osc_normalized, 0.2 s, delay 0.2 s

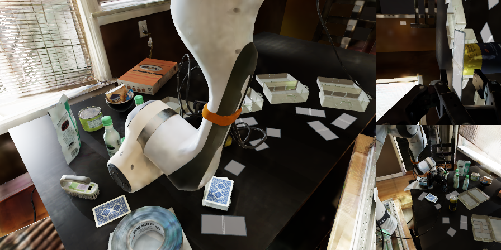R 480 9 158, 1 -99 -15, 0 15 -99, 39. Camera 195 495 546, 49 -63 -60, -80 -60 -3

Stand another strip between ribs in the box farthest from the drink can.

[-0.003, -0.068, -0.013, 0.000, 0.000, 0.000, 0.10]
